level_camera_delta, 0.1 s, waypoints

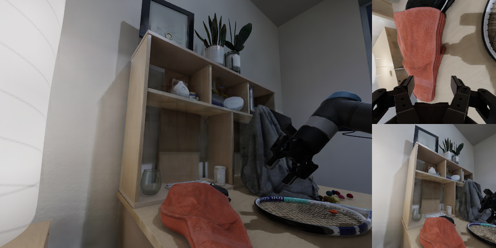R 276 66 456, -66 75 6, 74 65 15, 59. Camera 239, -1 -15 99, 100 -3 0

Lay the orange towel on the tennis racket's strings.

R483519508496502504501
